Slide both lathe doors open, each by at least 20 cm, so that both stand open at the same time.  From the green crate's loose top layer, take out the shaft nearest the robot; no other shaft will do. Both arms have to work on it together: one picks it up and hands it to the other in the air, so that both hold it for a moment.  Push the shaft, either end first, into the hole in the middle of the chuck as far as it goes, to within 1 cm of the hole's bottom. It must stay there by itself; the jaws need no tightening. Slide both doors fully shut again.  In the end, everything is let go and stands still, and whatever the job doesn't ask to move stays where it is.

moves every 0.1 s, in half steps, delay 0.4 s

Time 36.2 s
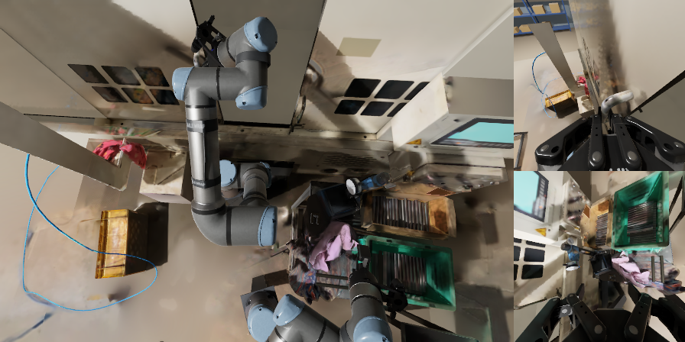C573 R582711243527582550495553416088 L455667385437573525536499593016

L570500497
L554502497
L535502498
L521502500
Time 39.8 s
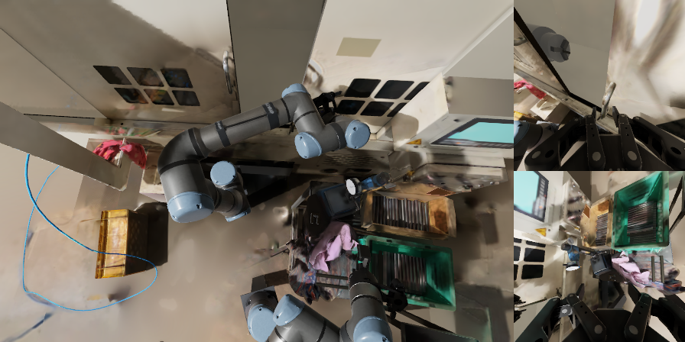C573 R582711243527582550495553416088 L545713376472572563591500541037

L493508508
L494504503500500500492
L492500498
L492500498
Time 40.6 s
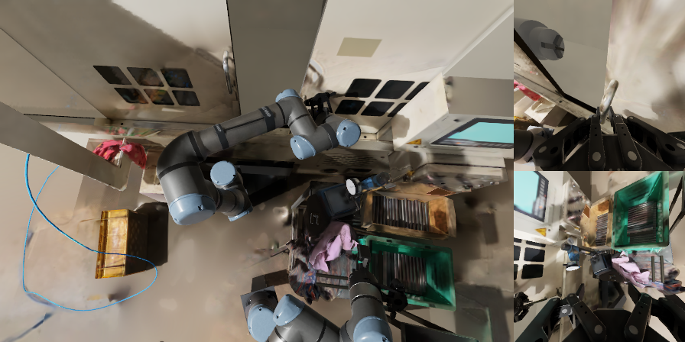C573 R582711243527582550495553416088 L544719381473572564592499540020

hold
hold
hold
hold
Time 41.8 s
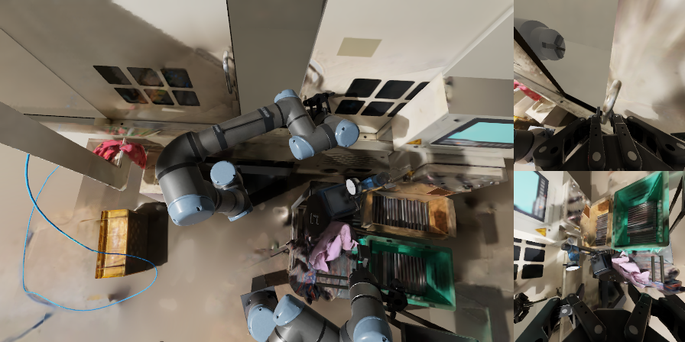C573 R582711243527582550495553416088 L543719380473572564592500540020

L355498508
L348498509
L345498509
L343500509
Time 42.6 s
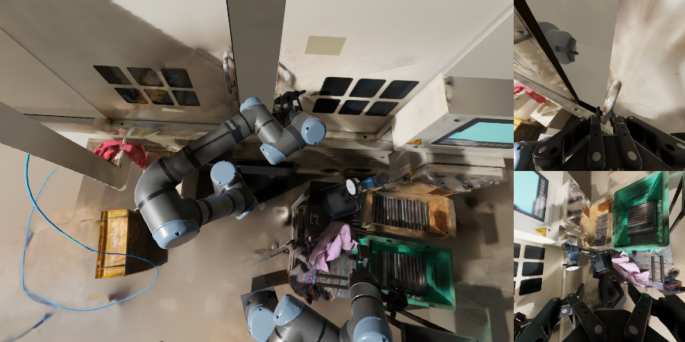C573 R582711243527582550495553416088 L515719382473572564592500540020

L384500505
L404500505
L428500502
L449500502
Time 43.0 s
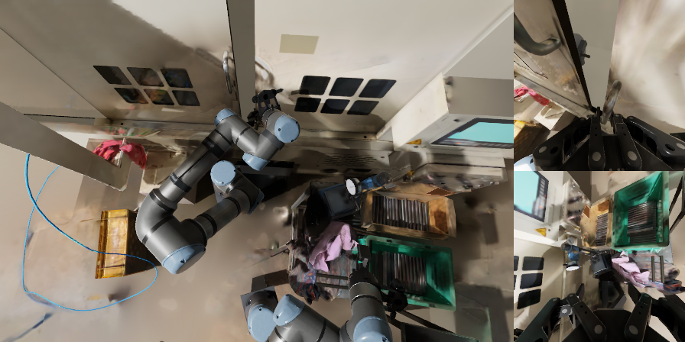C573 R582711243527582550495553416088 L496719384473572563592499540020

L466500500
L479500500
L488500501
L494500499
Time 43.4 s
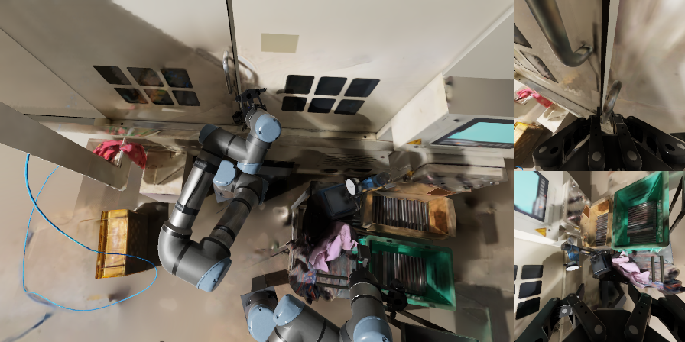C573 R582711243527582550495553416088 L485719384473572564592499540020

L494500499
L494500499
L494500499
L494500499
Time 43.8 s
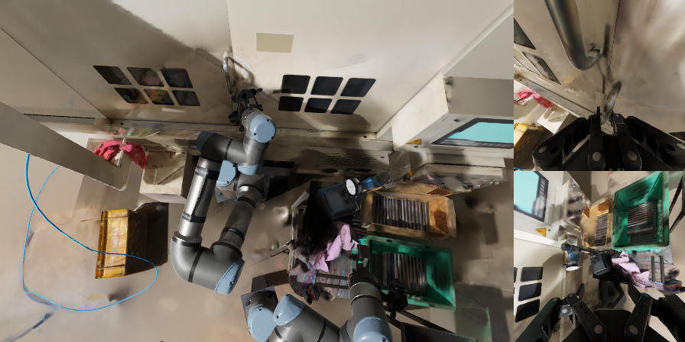C573 R582711243527582550495553416088 L483719384474572564592499539021

L494500499
L494500499
L494500499
L494500499
L494500499
L498500499499498502516
L500500500499498502516
L504488488499498502515
L509478480499498502515
L527446453500500500517
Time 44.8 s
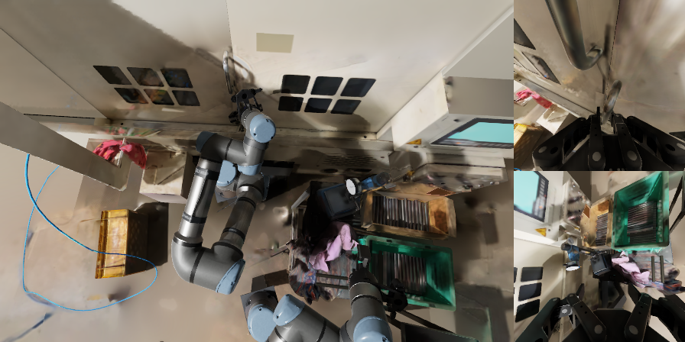C573 R582711243527582550495553416088 L483719384474572564592499539021

L539420428500500500509
L558406409502500501540
L571400398502500501540
L569412410502500501540
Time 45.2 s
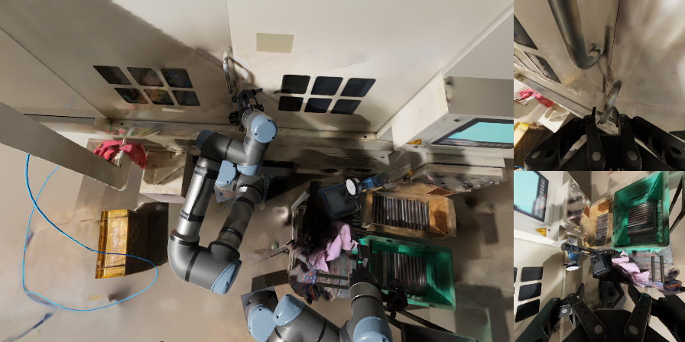C573 R582711243527582550495553416088 L484718383473572564592500540037

L560428426504502502540
L541450449504502502533
L525468470502502501519
L513482484502500501508
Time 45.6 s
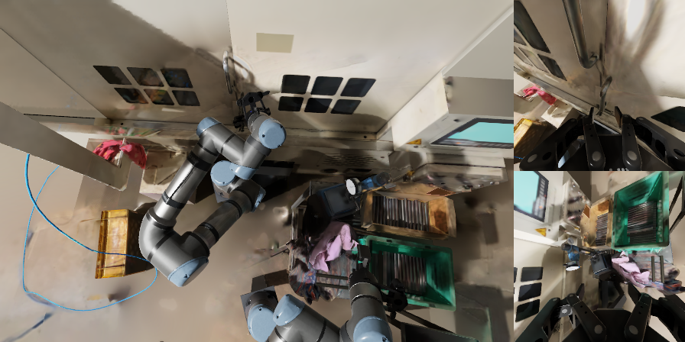C573 R582711243527582550495553416088 L491707372473573563592500540055

L507490492
L504494497
L503496499
hold
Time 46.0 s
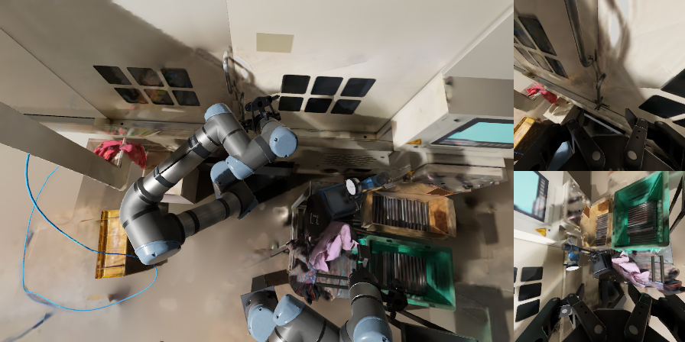C573 R582711243527582550495553416088 L496702366473572564592500539086

hold
hold
hold
hold
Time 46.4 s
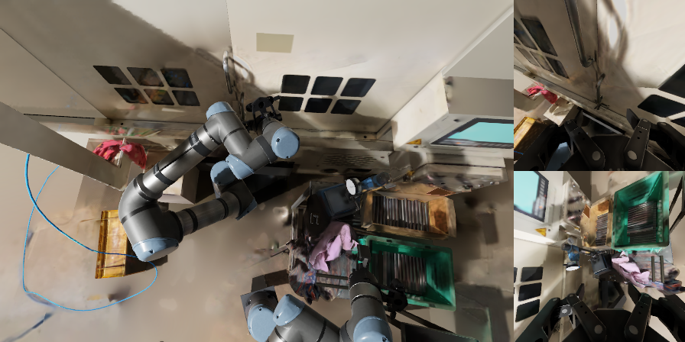C573 R582711243527582550495553416088 L496701365472572564592500540087

hold
hold
hold
hold
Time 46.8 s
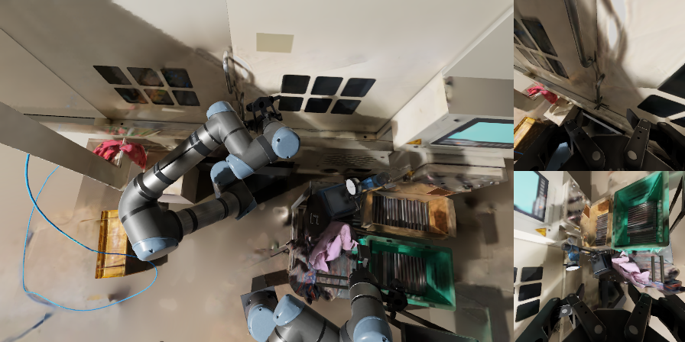C573 R582711243527582550495553416088 L496701365472572564592500540087

hold
hold
hold
hold
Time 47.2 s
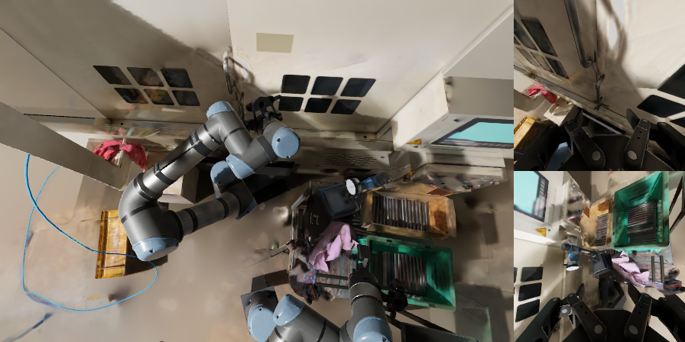C573 R582711243527582550495553416088 L496701365472572564592500540087

hold
hold
hold
hold
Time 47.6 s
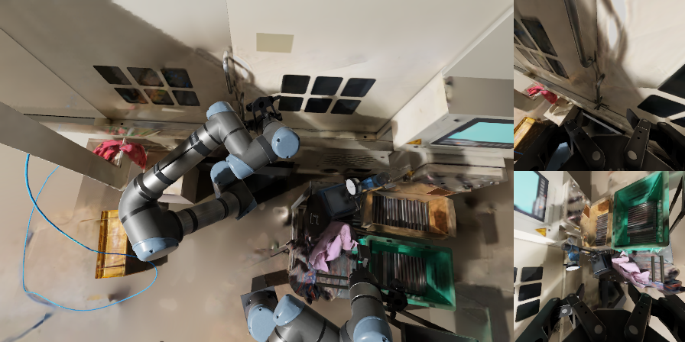C573 R582711243527582550495553416088 L496701365472572564592500540087

done
